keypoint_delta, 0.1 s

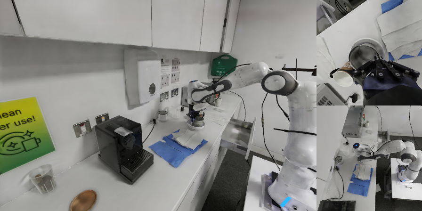R 293 510 953, 8 100 1, -90 7 -44, 4. Camera 590, 0 36 93, 100 1 0

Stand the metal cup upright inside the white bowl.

R498504502492501502500500506
